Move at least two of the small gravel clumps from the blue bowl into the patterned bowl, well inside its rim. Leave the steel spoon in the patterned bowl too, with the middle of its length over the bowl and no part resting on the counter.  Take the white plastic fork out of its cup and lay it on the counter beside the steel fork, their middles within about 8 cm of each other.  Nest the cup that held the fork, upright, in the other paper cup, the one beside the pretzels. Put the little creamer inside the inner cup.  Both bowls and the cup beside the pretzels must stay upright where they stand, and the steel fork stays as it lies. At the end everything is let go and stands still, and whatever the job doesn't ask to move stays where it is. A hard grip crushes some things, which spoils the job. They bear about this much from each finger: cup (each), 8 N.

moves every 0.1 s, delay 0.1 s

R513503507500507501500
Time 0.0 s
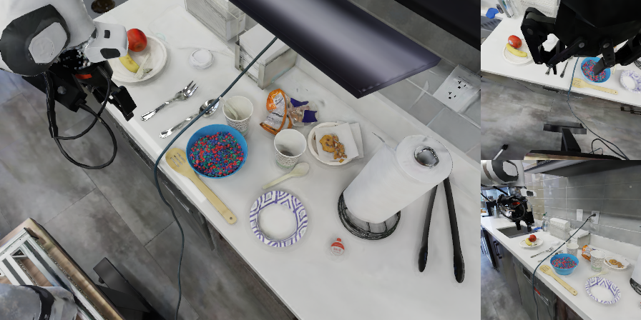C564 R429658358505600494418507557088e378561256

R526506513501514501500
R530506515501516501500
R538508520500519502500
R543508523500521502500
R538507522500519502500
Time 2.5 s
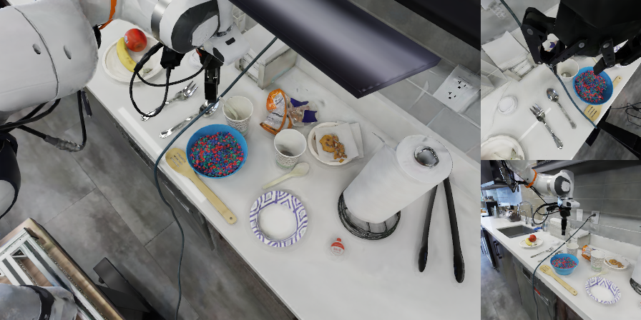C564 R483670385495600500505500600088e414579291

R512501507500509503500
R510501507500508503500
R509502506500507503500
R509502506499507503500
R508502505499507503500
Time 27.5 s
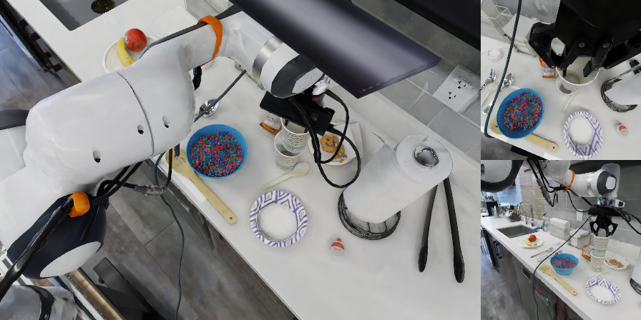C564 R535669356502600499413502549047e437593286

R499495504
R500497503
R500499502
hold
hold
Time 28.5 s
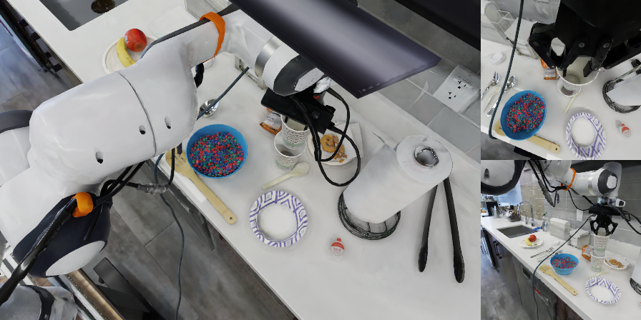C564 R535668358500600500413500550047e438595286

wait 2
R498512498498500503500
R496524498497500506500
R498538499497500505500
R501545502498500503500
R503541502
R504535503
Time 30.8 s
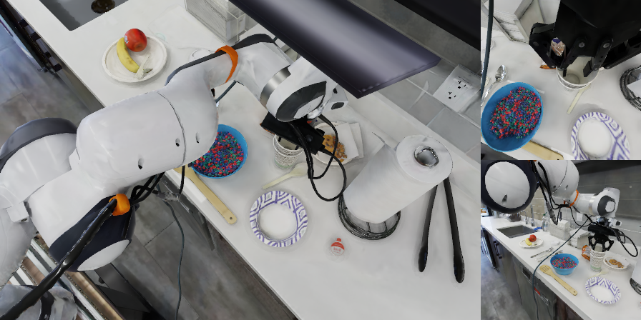C564 R533692358493600497413496550047e443603289

R501503498
R500502498
R499500497
R499498497
R499497497
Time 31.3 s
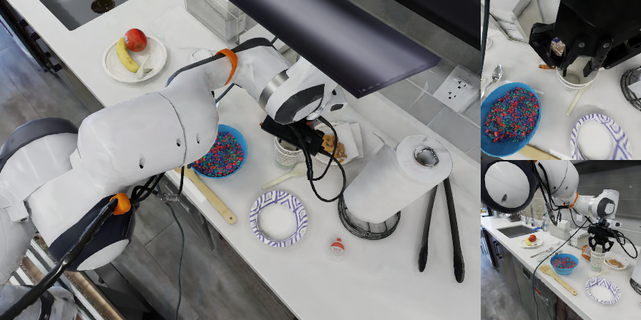C564 R534694358495600497413497550047e442603289

R499496498
R499496498
R499497499
hold
hold
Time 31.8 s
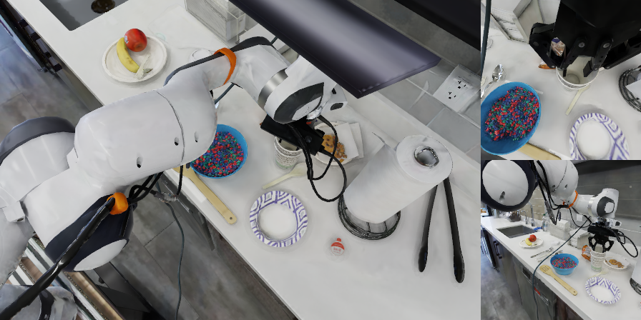C564 R534693357495600497413497550047e442602289

hold
R499501500500501501493
R500501500500501501493
R500501500500501501494
hold
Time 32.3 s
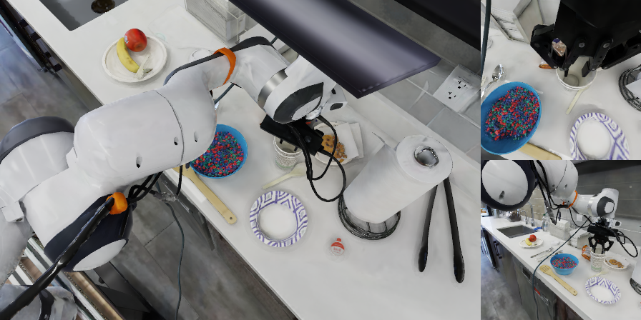C564 R534693357495600497413497550040e442602288

hold
R500500500500500500500
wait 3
R500484500
R500467500
R491457501500502500500
R483453504500504499500
R468466508500507499500
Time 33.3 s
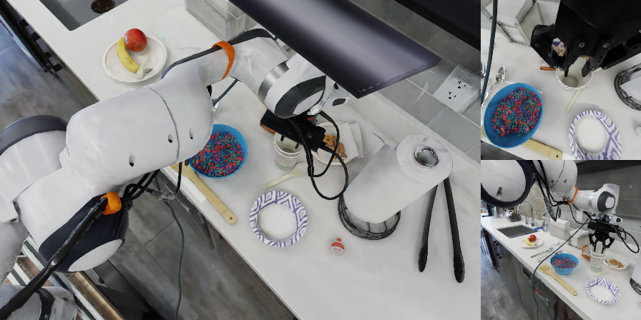C564 R534686356496600496414498551040e440599288

R456481511501510499500
R447493510501511499500
R444505510502511499500
R444511508503511498500
R447513506503510498500
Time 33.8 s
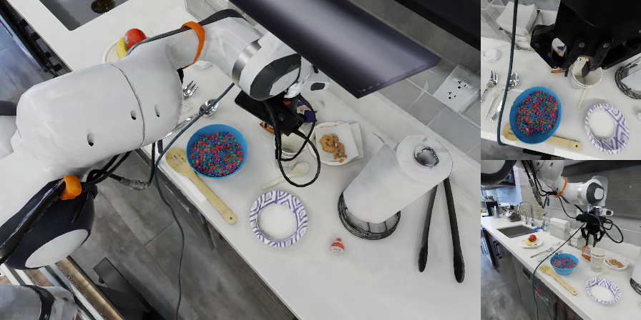C564 R521680361497600496421501561040e432590287

R450519504503509499500
R453523504503508499500
R457525504503507499500
R467520503503505499500
R472516504503504499500
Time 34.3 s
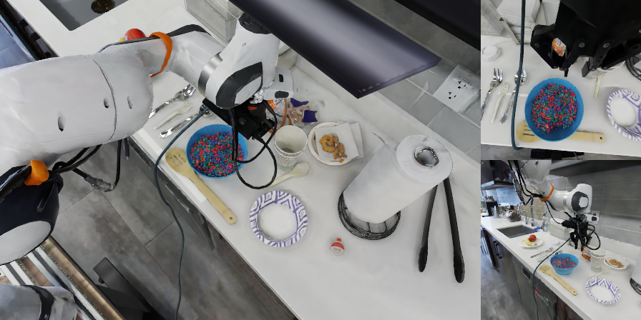C564 R504690364498600496428502569040e425582286

R476512504503504499500
R479510505503503499500
R481508505503503499500
R483506505503502499500
R486504505503502499500
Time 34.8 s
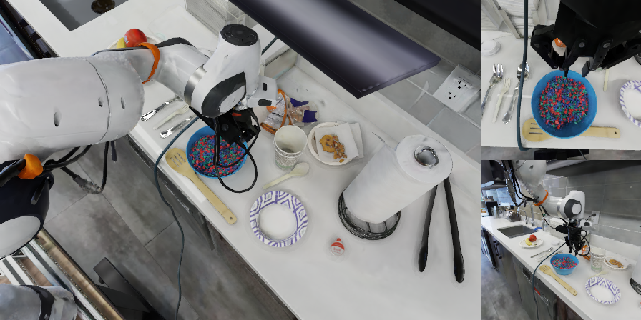C564 R498695364499600496430502571040e423581286

R488503505503502499500
R489502505503502499500
R489502505503501499500
R489502505503501499500
R491500505
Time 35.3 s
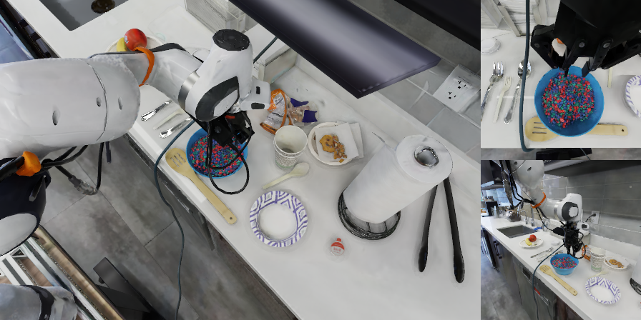C564 R495698364499600497431501573040e422580286

R493498505
R495496504
R496495504
R496496503
R497497503
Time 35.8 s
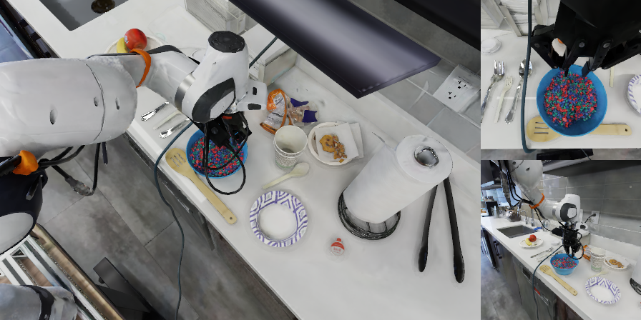C564 R494698365500600498432501573040e421580286

R498499502
hold
hold
hold
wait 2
R501509500500500500476
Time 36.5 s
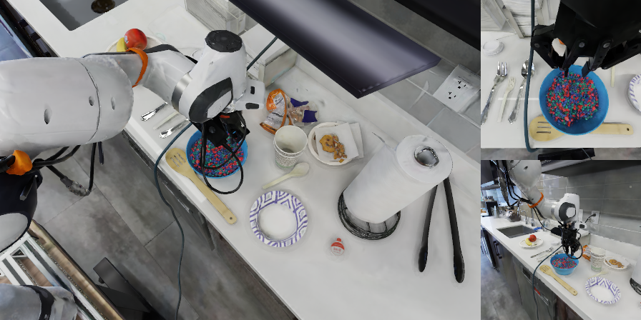C564 R493697366500600499432500573040e420579285

R501518501500500500476
R502526501500500500479
R503530502499500500489
R504526502
R505523502
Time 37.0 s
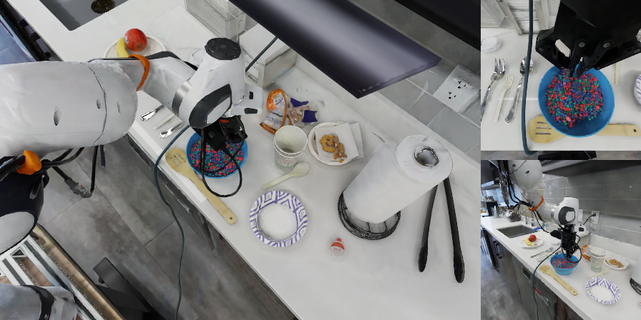C564 R491703366499600500432499573015e422580286

R506520502
R506514501
R506513501
R506513500
R506513500
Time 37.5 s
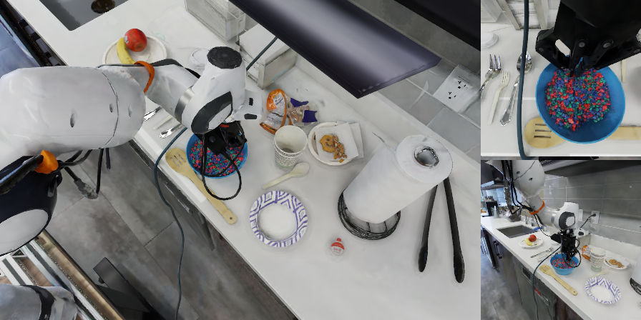C564 R491708366499600500432499573015e423582288

R506514500
R506515499
R506517499
R506517499
R505517499
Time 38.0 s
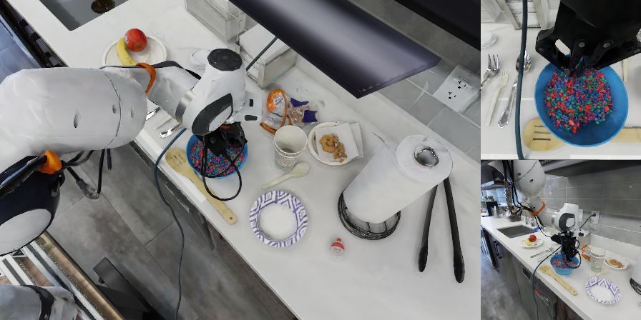C564 R492709366499600501432499574015e424583288

R505517499
R505517499
R504516499
R504516499
R504516499
R504516499
R504519499
R505522499
R505525500
R505525500
R504525500498482499500
R503525500498465499500
R502524500498484500500
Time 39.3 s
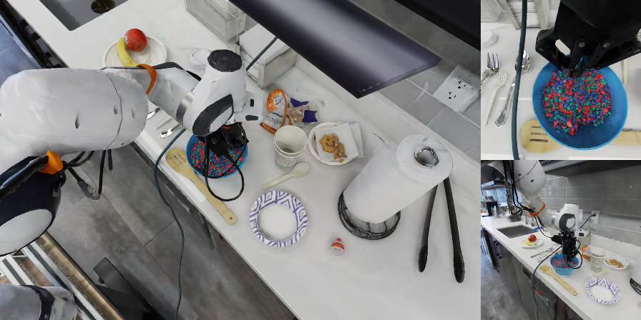C564 R493709366500600501428500569015e424583288

R501523501498512501500
R500521501499535501500
R499518503499547501500
R500514504499518500500
R499512503498487500500
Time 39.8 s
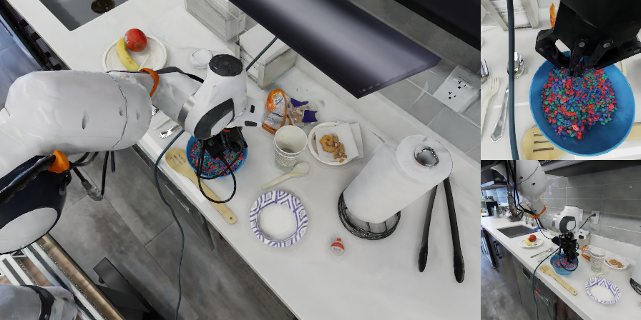C564 R493712366500600500443500582015e425584289

R500512502498480500500
R501512502498484500500
R501512501498490500500
R502512500498493500500
R502512500498494500500
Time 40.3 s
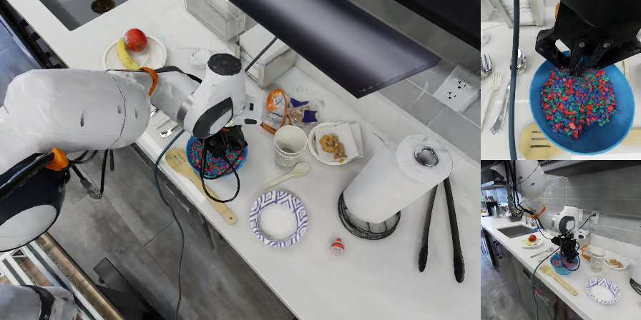C564 R493712366500600500435500576015e424584290

R502512500498495500500
R502512500499497500500
R502512500499497501500
R502512500
R502512500499498501484
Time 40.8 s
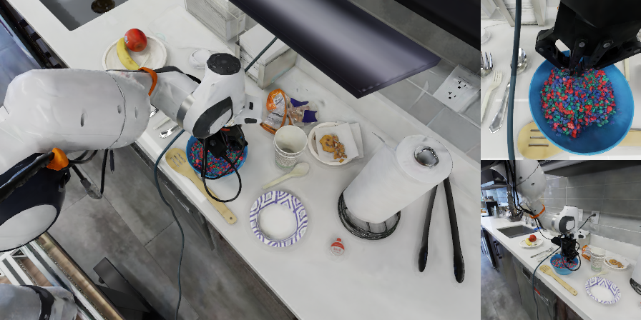C564 R493712366501600500433500574015e424584290

R502512500499498501484
R502512500499498501486
R502512500499498501486
R502512500499498501486
R502512500
R502512500
R502512500
R502512500
R502512500
R502512500
R502512500
R502512500
R502512500
R502512500
R502512500
R502512500
R501498500
R501485499499499500490
R500471499
R499458498
R502452490499500500490
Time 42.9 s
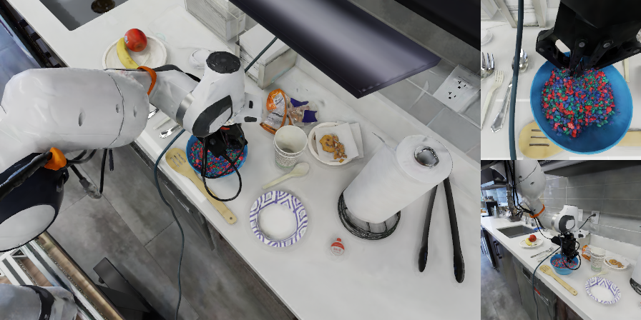C564 R493710367501600500433500574014e424583289

R505452483
R511465470
R515478460
R516489455
R517495451
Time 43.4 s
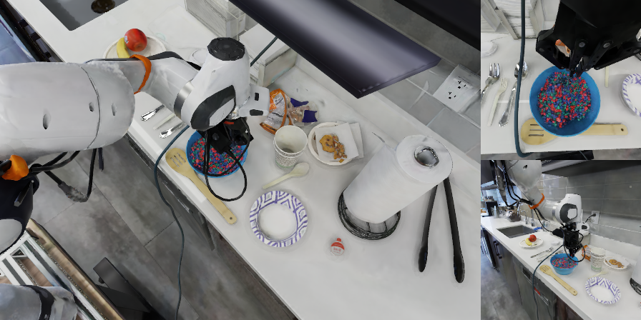C564 R497698360503600500433502575014e420578284

R517495451
R517494453
R518493454
R518492455
R519492456
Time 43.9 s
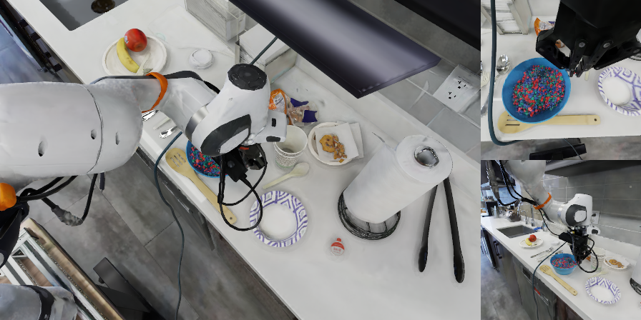C564 R505698343501600499434502575014e421576278

R519493455501499501490
R520493455
R520493456
R519500457
R518506459
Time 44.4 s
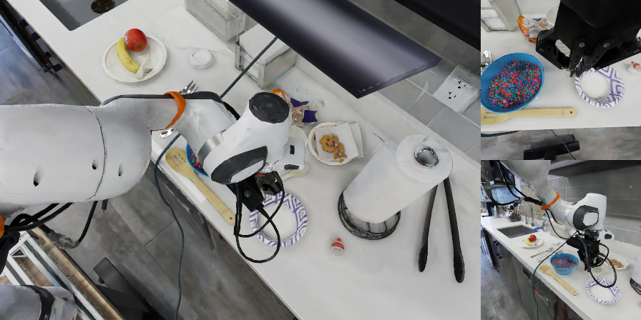C564 R513698327500600499434501575014e422576274

R515510465
R512518473
R510523481
R509525487
R508524491
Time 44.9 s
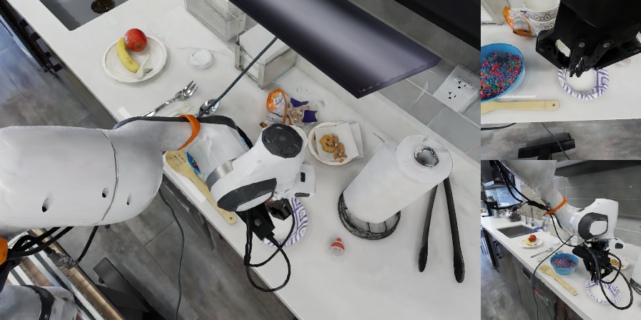C564 R517703314500600498434501575014e425576271

R507516494
R507513497
R506510499
R505510499
R505510499
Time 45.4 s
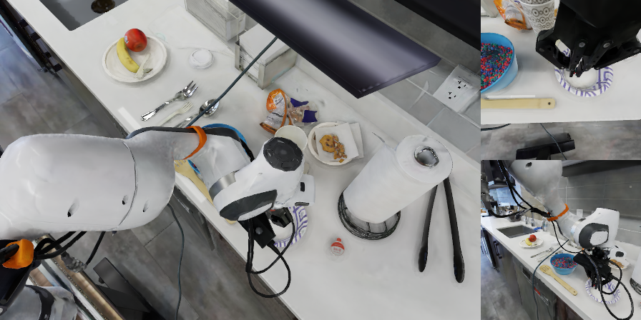C564 R518710313500600499434501575014e428579272

R505510499
R505510499
R505510498
R505507498
R505504498
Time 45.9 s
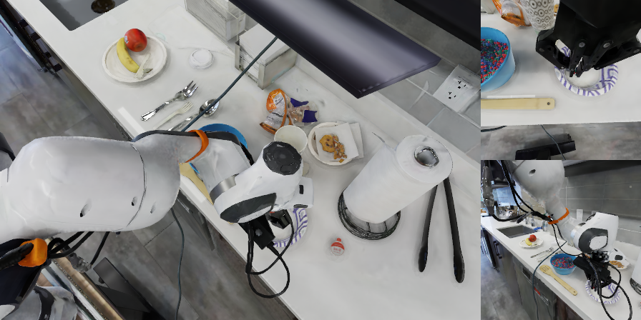C564 R518714313499600499434501575014e430580272

R505501498
R505500499
R505499499
R504499500
R503499501
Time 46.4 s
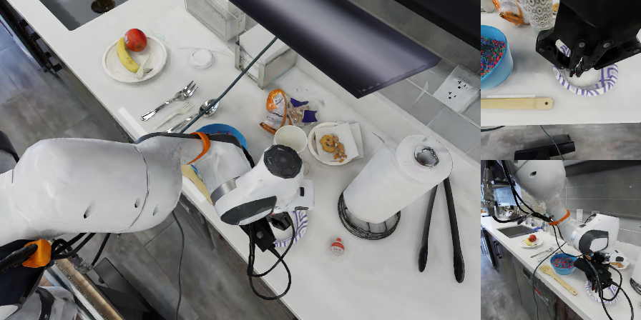C564 R519714312500600499433500574014e430581272

R502500502
R502500502
R501500502
hold
hold
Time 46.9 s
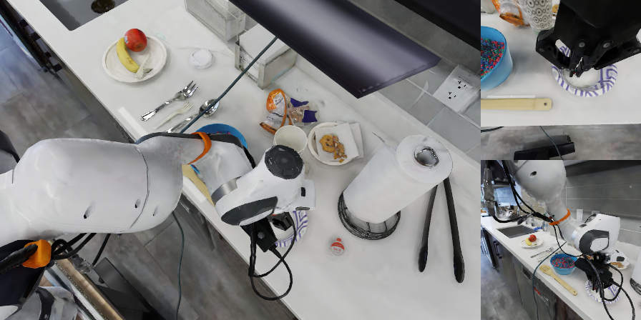C564 R519714312500600500433500574014e430581272

hold
hold
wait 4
R498492500499501500514
R497484501499500500509
R490466507499501500509
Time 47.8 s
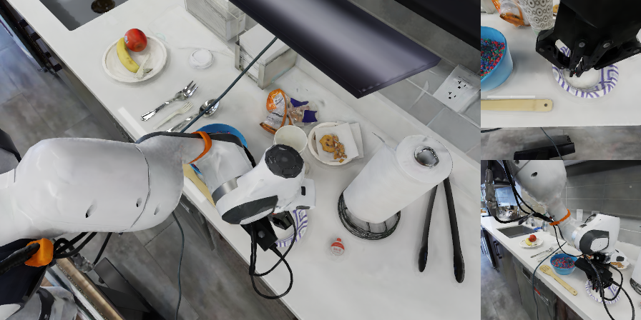C564 R520714313500600500433500574017e430580272

R482450511
R472449517
R463454522500503500500
R461466520500504500500
R455481520499504500500
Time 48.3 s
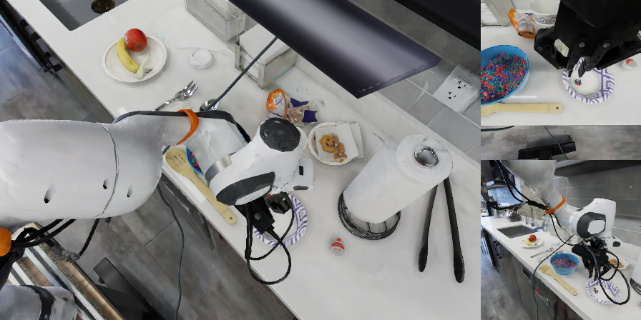C564 R516701320500600500432500573023e424576273

R453491520499504500500
R451496521499504500500
R462497513499504500500
R463496513499504499500
R464496515500504498500
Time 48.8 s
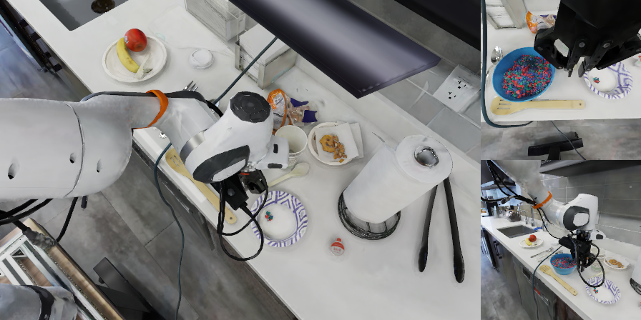C564 R502699330498600499433499575023e417572274

R459496519500503498500
R467495514500503498500
R465495515500503498500
R465495516500503497500
R463496518500504497500
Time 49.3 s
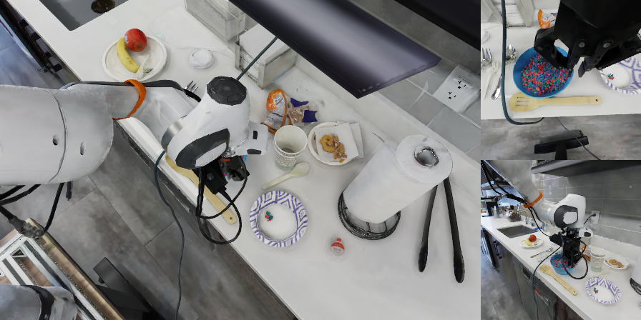C564 R491699339498600499435499576023e413571275

R469496513500503497500
R472496511500503497500
R476495507499503497500
R479495505499503497500
R481496504499502497500
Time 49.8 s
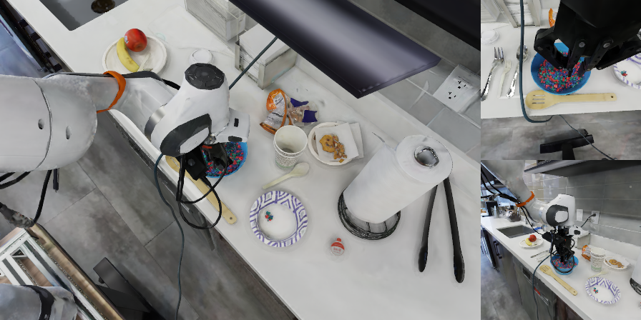C564 R482699347497600500436499577023e410570276

R483496502499502497500
R485496500499502497500
R487496499499502497500
R488496499499502497500
R488496499500502496500
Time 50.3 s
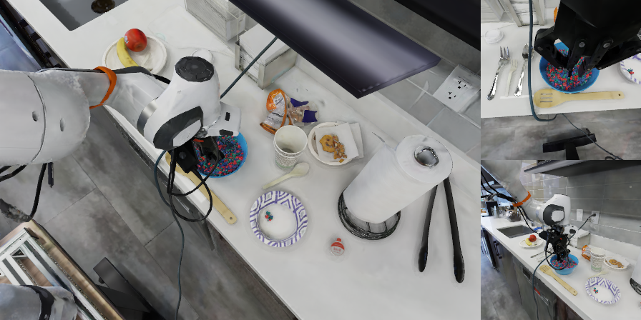C564 R477699350497600500436498577023e409570277

R488496498499502496500
R491496496499502496500
R493495494499502496500
R496495493499501496500
R497495492499501497500
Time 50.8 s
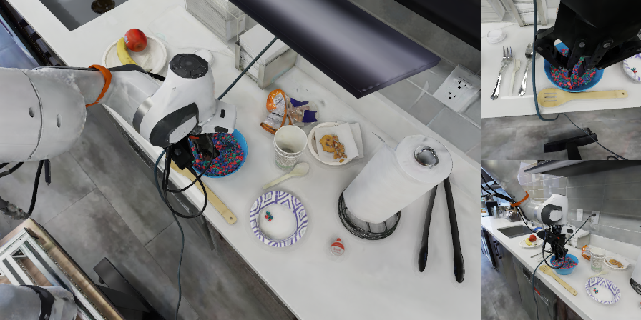C564 R475699352497600500437498577023e408570277

R497496492499501497500
R497496492499501497500
R497496493500501497500
R497497495
R499498496
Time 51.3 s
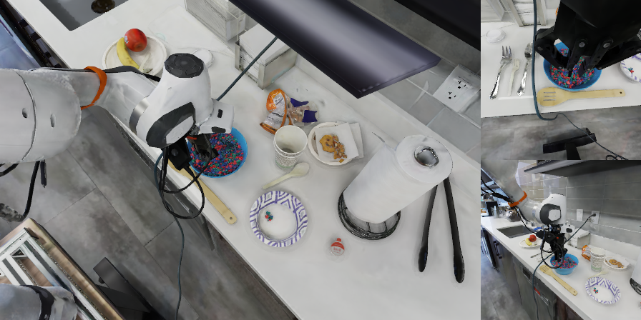C564 R474698351499600499437500578023e407569276

R501499497
R502500499
R502501501
R501502502
R501502502
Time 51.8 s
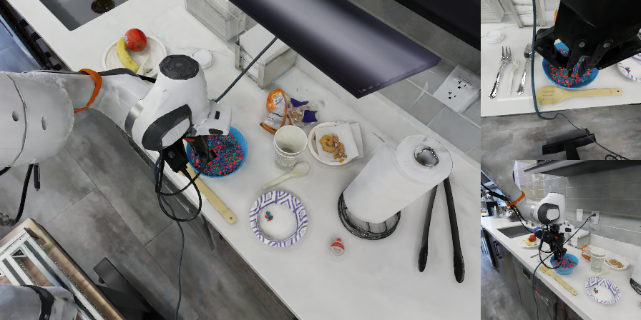C564 R474697350500600499438501578023e405568275

R501502502
R501502502
R501502502
R501502502
R501502502
R501502502
R501501502
R501501502
R501500502
R501499502
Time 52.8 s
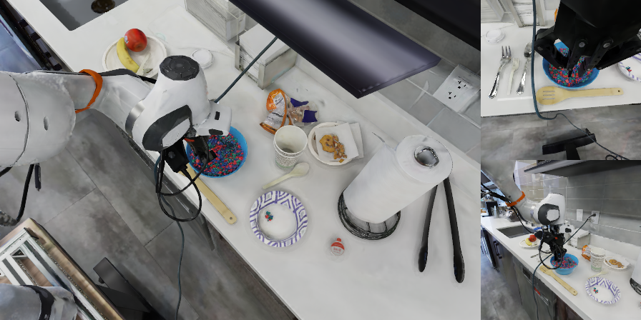C564 R474698350500600499438501578023e406568275

R501499502
hold
hold
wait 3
R499508500499500500493
R499517500499499500493
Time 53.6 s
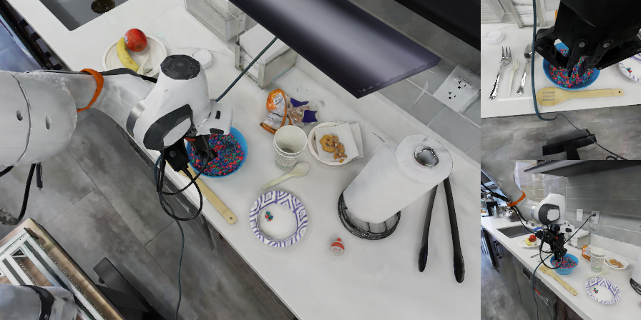C564 R474698350500600500438500578022e406569276

R499525501500499500495
R500528502
R500523501
R500519500
R500515499
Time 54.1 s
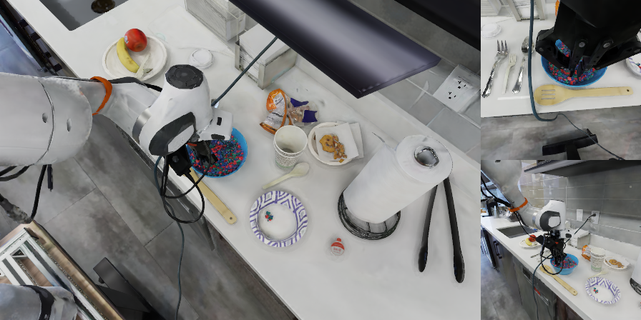C564 R474705351499600499437500578015e410571278

R500510499
R500509499
R500509498
R500509498
R500510498
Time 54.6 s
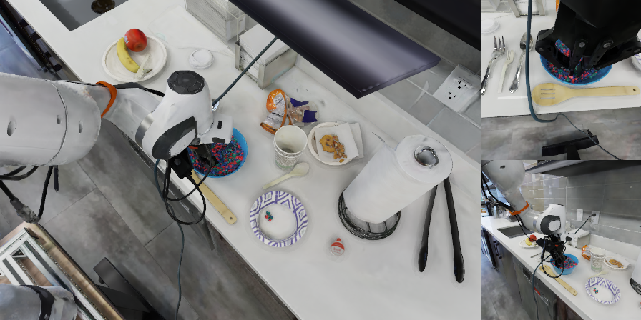C564 R474709351499600500436500577015e412572280

R499513497
R499516497
R498515497
R497514497
R498509497
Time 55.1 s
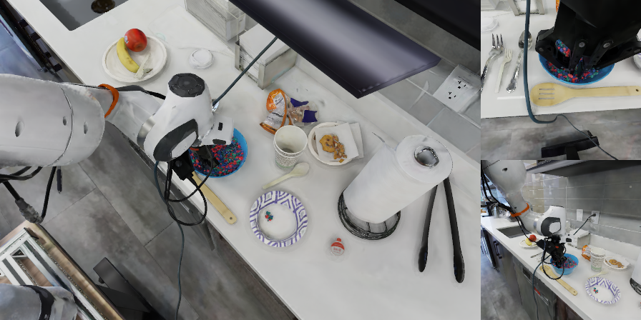C564 R474712351499600500436499577015e413573280

R498505496
R498504496
R497504496
R497504496
R497504496
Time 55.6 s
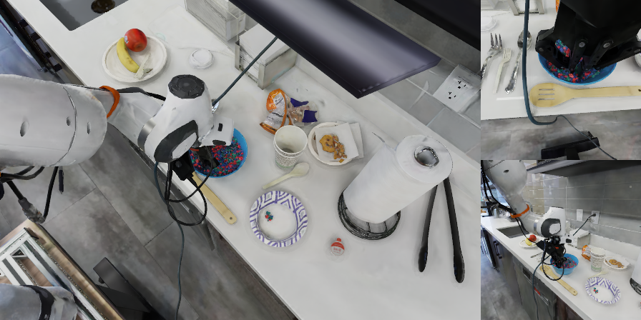C564 R474712352500600500437500577015e414573281

R497503496
R497503496
R497503496
R497503496499500500484
R497503496499500500484
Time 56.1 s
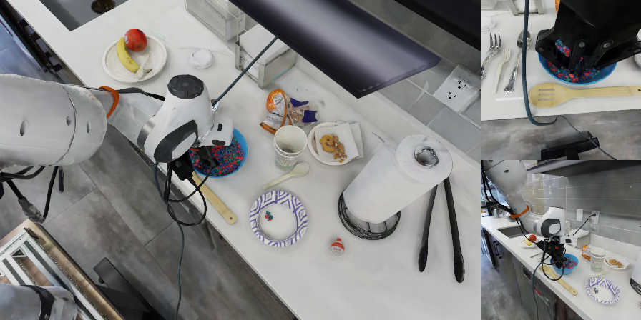C564 R474712352500600500437500577015e413573281

R497503495499500500486
R497503495499500501486
R497503495499500501486
R497503495
R497503495
R497503495
R497503495
R497503495
R497503495
R497503495
R497503495
R497503495
R497503495
R497503495
R497503495
R497489496
R497474497
R498460497
R500447498500500500490
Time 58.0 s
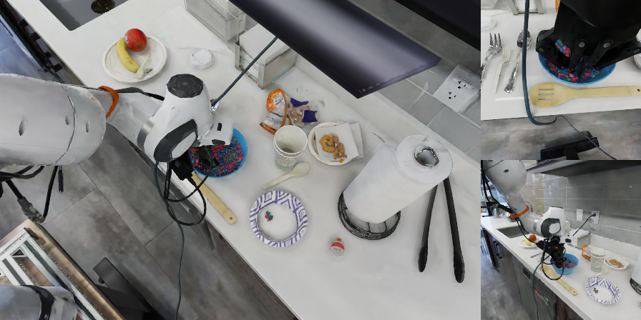C564 R474711351501600499437501577014e413573281

R511449490
R521456481
R522469479
R528480474
R530486472501499503490
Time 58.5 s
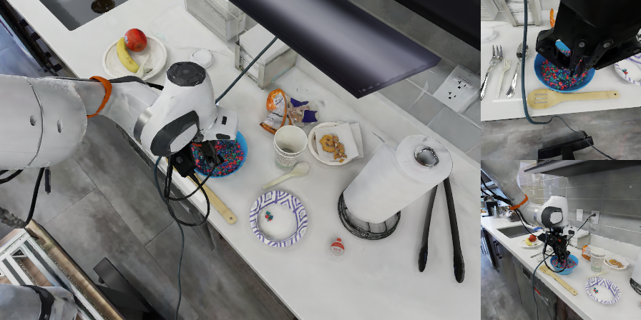C564 R480700346503600498438503578014e408569276

R533488471501499503490
R526488479501498503490
R528489480502498503490
R529490480502498503490
R534491477502498503490
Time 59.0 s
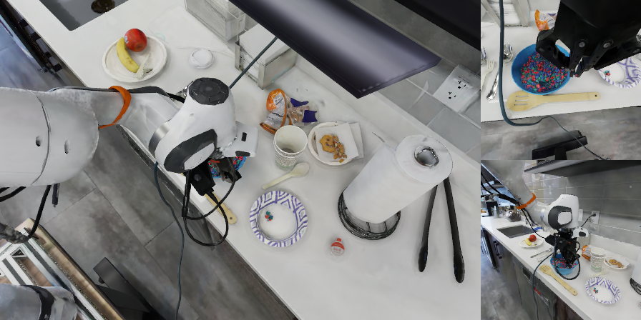C564 R490699335503600498438504579014e410569273

R528492482502498503490
R530493482502498503490
R532493481502498503490
R536492478502498503490
R530492483502498503490
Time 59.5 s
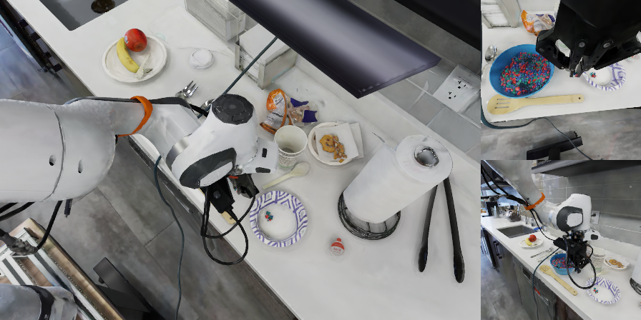C564 R501698326503600497438504579014e414570272

R531492482502498503490
R532493481502498503490
R536493478503497503490
R530493484503498503490
R531498483503498503490
